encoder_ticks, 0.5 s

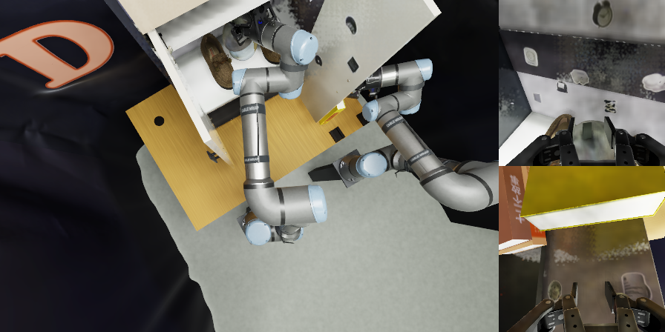R joints -100 -70 -134 -31 149 129, 389 -285 356, 45 78 -43, -87 50 0, 42. L joints -115 -110 -65 -40 125 -26, 707 -6 561, 85 23 -47, 29 -96 5, 45. Camera 204 233 1288, 7 -4 -100, -50 -87 0
906,1248,526,1699,3739,3521,42,735,795,1305,1595,3471,1756,45

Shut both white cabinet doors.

906,1248,526,1699,3739,3521,42,732,802,1299,1592,3474,1753,45
